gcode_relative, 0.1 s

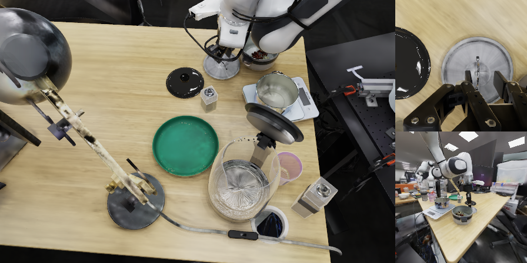R 519 -312 44, 5 -18 -98, -94 -35 2, 37. Camera 777 280 772, -13 -44 -89, -96 29 0

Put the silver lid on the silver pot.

G91 G1 X0.0 Y0.3 Z-3.0 A0.0 B0.0 C0.0 S37.0
